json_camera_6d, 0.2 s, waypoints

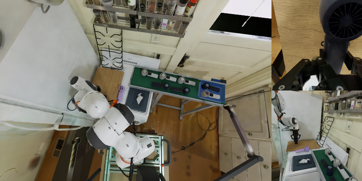R -325 52 1095, 24 35 91, 18 -93 31, 39. Camera 1152, -1 -31 -95
{"arm": {"position": [-0.325, 0.052, 1.095], "rotation": [-0.955, -0.088, 0.284, 0.179, -0.933, 0.313], "gripper": 0.039}}

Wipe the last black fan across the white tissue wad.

{"arm": {"position": [-0.294, 0.046, 1.041], "rotation": [-0.950, -0.081, 0.300, 0.177, -0.935, 0.307], "gripper": 0.000}}
